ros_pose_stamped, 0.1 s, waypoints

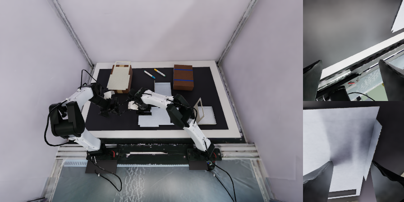R 294 27 20, 11 -1 -99, 99 3 11, 59. L 240 264 74, -3 -47 -88, -3 -88 47, 89. Camera -101 -15 855, 49 3 -87, 1 -100 -3
right_pose: {position: {x: 0.2936, y: 0.0266, z: 0.0196}, orientation: {x: 0.697, y: 0.715, z: 0.035, w: 0.043}}
right_gripper: {position: 0.0587}
left_pose: {position: {x: 0.2403, y: 0.2645, z: 0.0737}, orientation: {x: 0.970, y: -0.017, z: -0.011, w: 0.241}}
left_gripper: {position: 0.0888}

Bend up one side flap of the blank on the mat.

right_pose: {position: {x: 0.2850, y: 0.0200, z: -0.0084}, orientation: {x: 0.706, y: 0.707, z: 0.015, w: 0.038}}
right_gripper: {position: 0.0593}
left_pose: {position: {x: 0.2400, y: 0.2640, z: 0.0735}, orientation: {x: 0.970, y: -0.019, z: -0.018, w: 0.240}}
left_gripper: {position: 0.0899}
